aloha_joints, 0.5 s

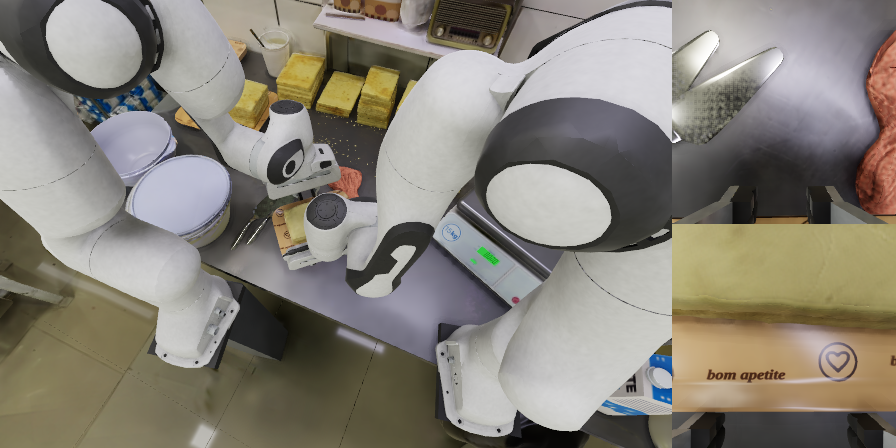R joints 59 16 3 -152 -38 172 114, 161 47 72, 10 5 -99, 49 -87 0, 69. L joints -11 11 -18 -156 -11 163 -3, 329 143 80, -10 -7 -99, 50 -87 1, 28. Camera -124 -42 802, 46 10 -88, 19 -98 -2
[-0.190, 0.188, -0.322, -2.723, -0.190, 2.843, -0.057, 0.35, 1.023, 0.285, 0.058, -2.653, -0.661, 3.008, 1.995, 0.88]

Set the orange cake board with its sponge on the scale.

[-0.205, 0.159, -0.299, -2.599, -0.190, 2.682, -0.200, 0.38, 0.689, 0.162, 0.243, -2.692, -0.415, 2.963, 1.457, 0.92]
